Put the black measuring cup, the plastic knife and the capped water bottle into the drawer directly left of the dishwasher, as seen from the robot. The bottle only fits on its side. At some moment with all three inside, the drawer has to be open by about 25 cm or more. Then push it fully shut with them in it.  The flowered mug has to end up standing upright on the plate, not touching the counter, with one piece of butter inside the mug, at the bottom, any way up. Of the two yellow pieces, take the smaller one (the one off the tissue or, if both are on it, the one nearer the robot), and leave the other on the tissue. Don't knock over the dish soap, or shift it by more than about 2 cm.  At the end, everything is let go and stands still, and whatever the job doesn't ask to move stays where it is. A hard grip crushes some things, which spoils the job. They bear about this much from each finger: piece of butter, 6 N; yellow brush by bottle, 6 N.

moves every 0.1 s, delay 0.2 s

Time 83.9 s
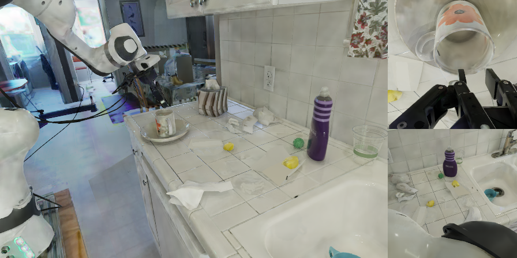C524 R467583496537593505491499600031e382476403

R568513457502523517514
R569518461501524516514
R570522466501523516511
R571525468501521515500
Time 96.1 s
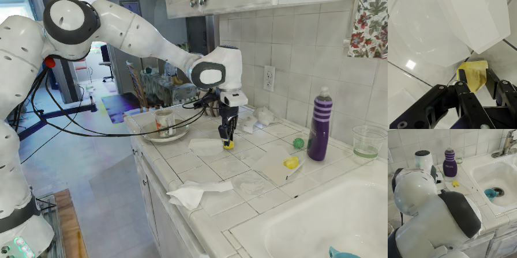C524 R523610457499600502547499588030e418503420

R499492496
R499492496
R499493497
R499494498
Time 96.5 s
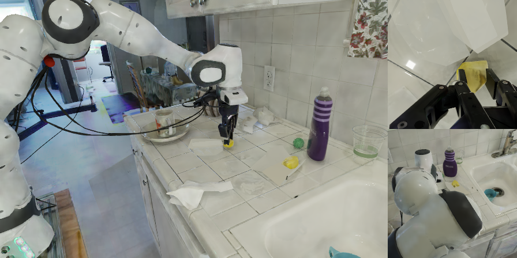C524 R523609457498600502547499588030e418502419

R499496499
hold
hold
R499502501
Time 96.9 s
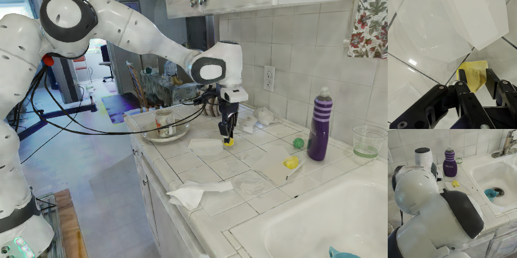C524 R523607456499600501547500588030e417501419

R499502500
R500502499
R500502499
R500502499
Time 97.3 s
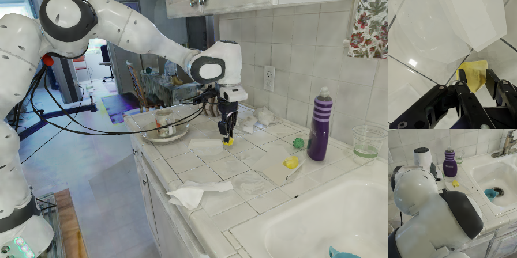C524 R523608456498600501547500588030e417501419

R500502499
R500502499
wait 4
R499492502
R496483503499500498500
R483476511
R469470520
R451467529
R440466533
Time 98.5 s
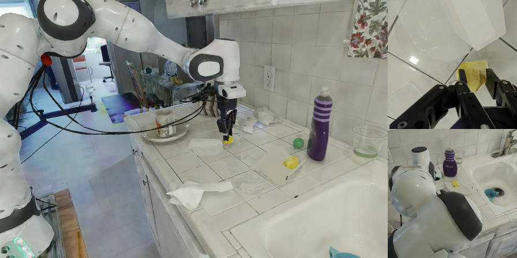C524 R521604459501600499547501588030e413498420

R433465533
R431465532
R432464531
R433464530
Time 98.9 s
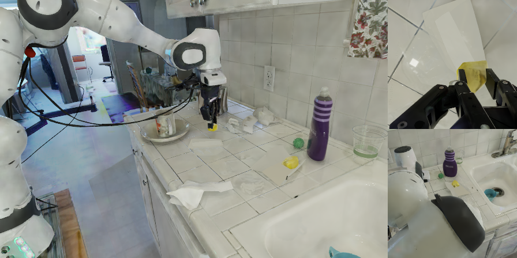C524 R505595470502600498547501588030e403491418

R433465530
R433466530
R432471531
R432475531
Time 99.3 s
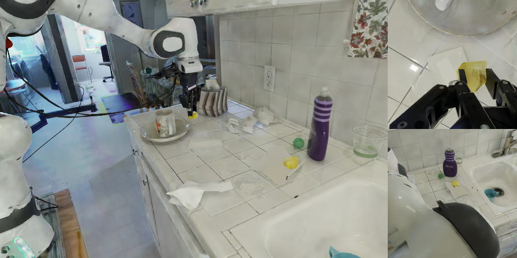C524 R486585482502600498547501588030e393484414

R438485528
R444493526
R457501519
R468505514
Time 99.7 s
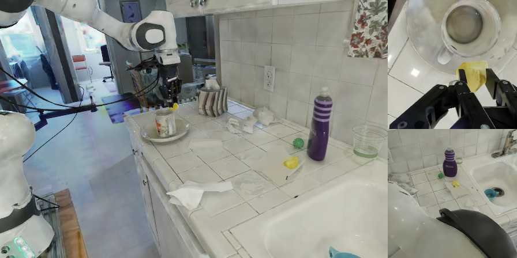C524 R467581492501600499547500588030e387480410

R482503507e502496492
R492500504e504496491
R498496502
R500494502503500500500
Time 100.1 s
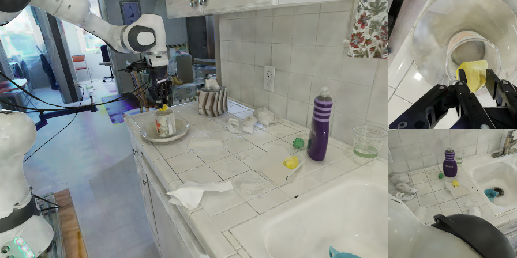C524 R459583495500600497547503588030e385479410

R500493502503500500500
R499494502503500500500
R499495502
R499497501
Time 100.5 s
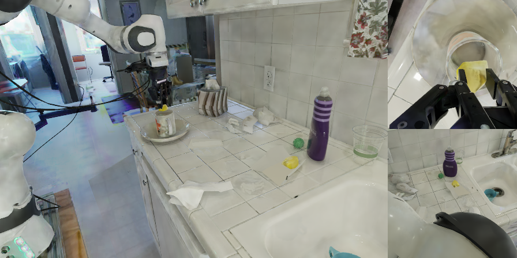C524 R459583495500600498547502588030e386479409

hold
hold
hold
R501502500
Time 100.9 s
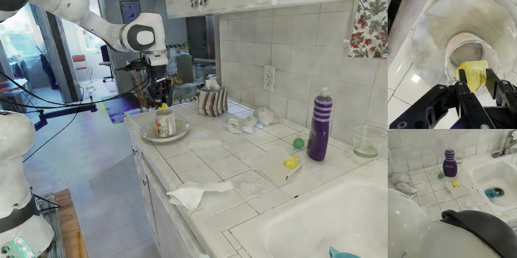C524 R459581496500600500547500588030e386478407

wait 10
R501512502
R501522503
R500532503
R498538504
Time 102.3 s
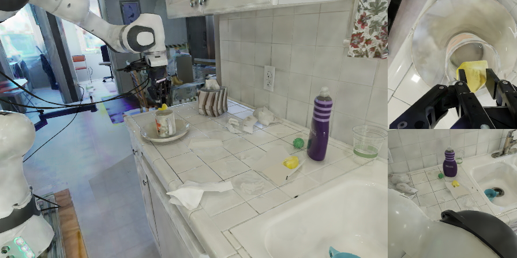C524 R459583496501600499547500588030e386479408

R497536504
R496532504
R497524504502499503500
R497517504503499503500
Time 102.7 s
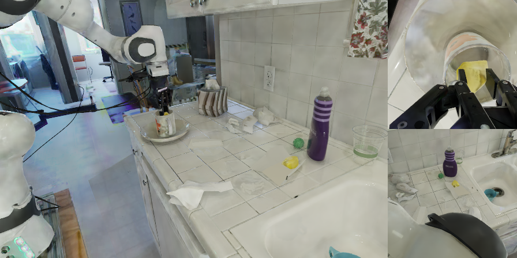C524 R460594496502600497548501588030e386481413

R497509504503499503500
R496504504503499503500
R495501503503499503500
R495500504503499503500
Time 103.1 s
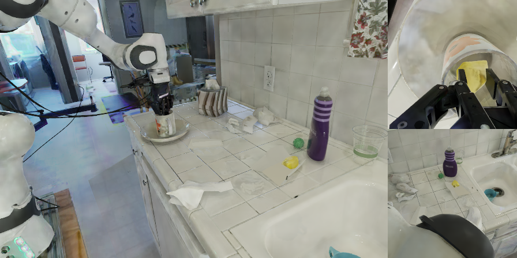C524 R460599496502600497549501587030e387483415

R495500503503498503500
R495500503502498503500
R496500502
R497499501
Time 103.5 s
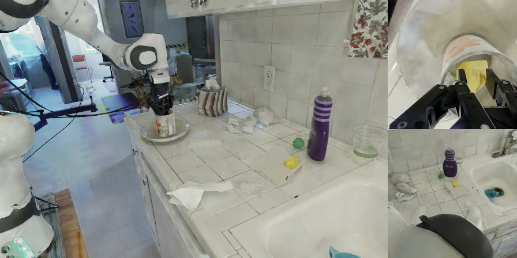C524 R460599496501600499548501588030e387483415

R498499501
hold
hold
hold
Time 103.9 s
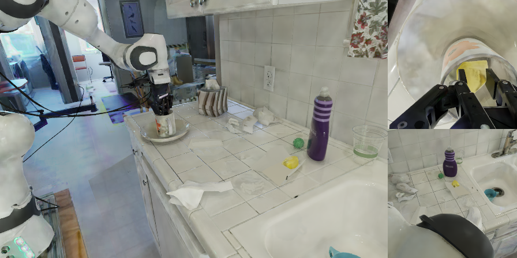C524 R459599497500600500547500588030e387483415

hold
R499499499500500500508
R499499499500500500508
R499499499500500500506
hold
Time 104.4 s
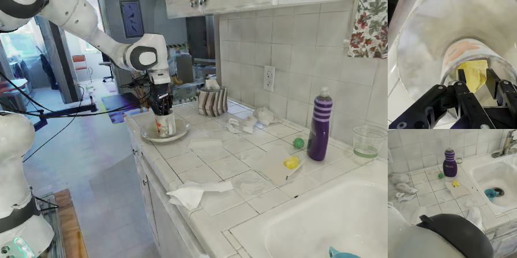C524 R459599497500600500547500588038e387483415

hold
hold
hold
hold
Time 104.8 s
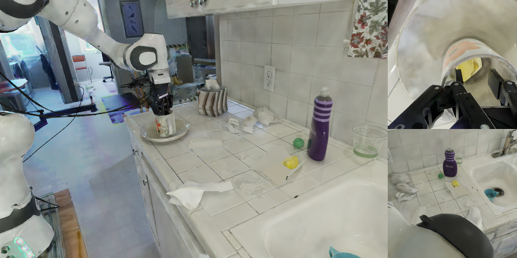C524 R459598497500600500547500588038e387482414

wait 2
R499489499
R500479499
R499463498
R500451497
R501449496499501499540
R501452495498502498540
R501464496498502498540
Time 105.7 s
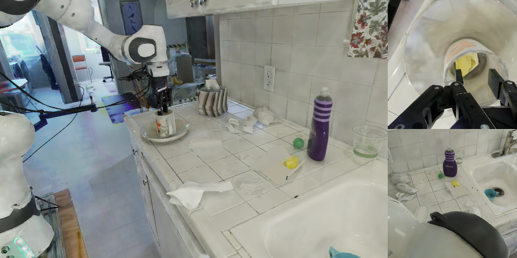C524 R458587497498600502546499589040e387480409

R501475497497502498539
R503487498497502498530
R504495499497502497521
R505499499497502497512
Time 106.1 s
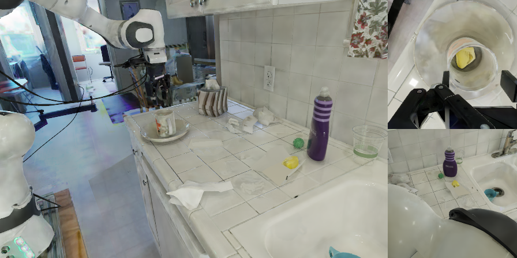C524 R457578496497600503546499589075e386477404

R505499499497502497500
R505499499497502497500
R505499499497502497500
R504500500497501498500
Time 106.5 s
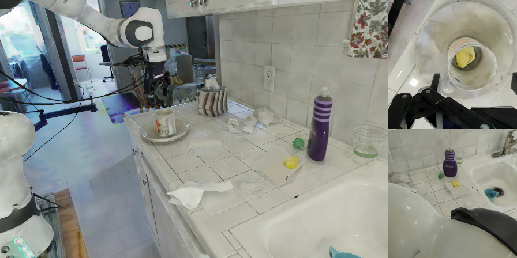C524 R457577495498600502546499589088e386477404

R503500501
R504500502
R504501502
R503502502
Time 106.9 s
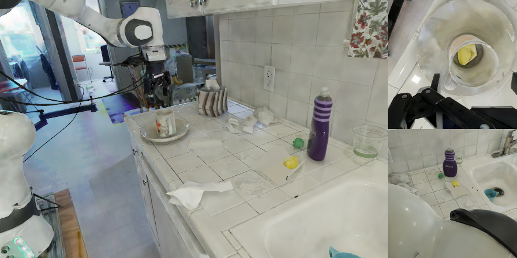C524 R457577495499600500547500588088e386477404

R502502501
hold
hold
hold
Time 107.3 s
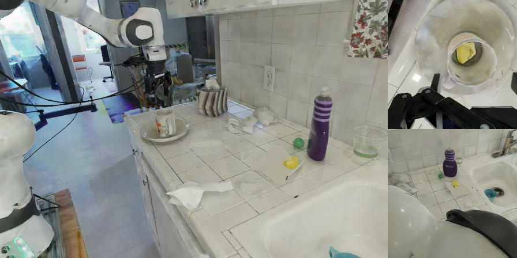C524 R458577495500600499547501588088e386477405

hold
hold
hold
hold
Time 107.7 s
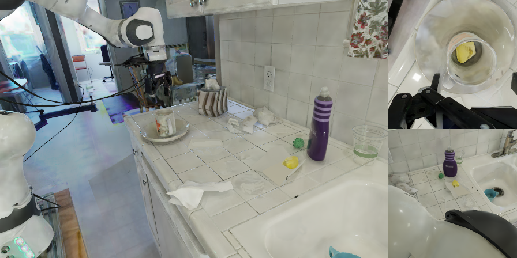C524 R459577496500600499547501588088e386477406

hold
hold
hold
hold
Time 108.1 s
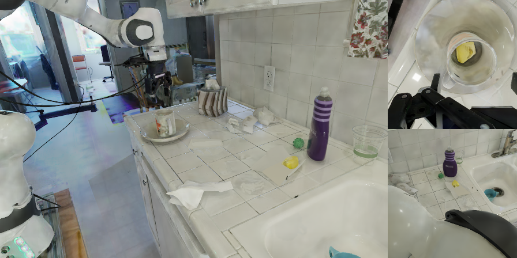C524 R459577496500600499547501588088e386477406

hold
hold
hold
hold
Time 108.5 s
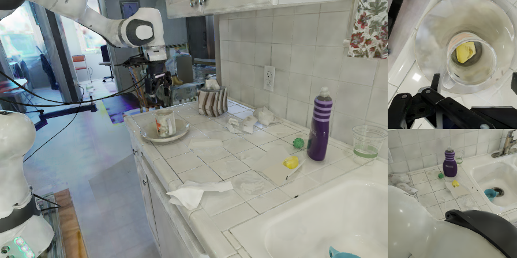C524 R459577496500600499547501588088e386477406

done
